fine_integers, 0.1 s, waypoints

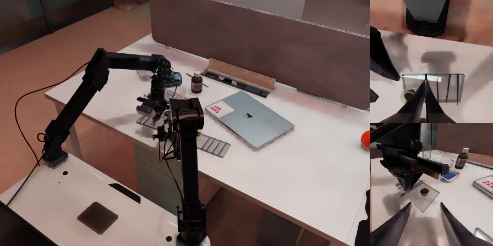R 358 29 48, 63 72 -28, 75 -66 0, 58. L 354 104 43, -25 -3 -97, -11 99 0, 2. Camera -508 -617 940, 65 43 -63, 56 -83 0
35773,2886,4831,-19859,-9033,-14931,5791,35352,10443,4332,1610,-28786,190,240

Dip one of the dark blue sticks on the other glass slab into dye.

35743,2895,4785,-19840,-9003,-14892,5824,35240,10488,5055,1647,-28884,202,0
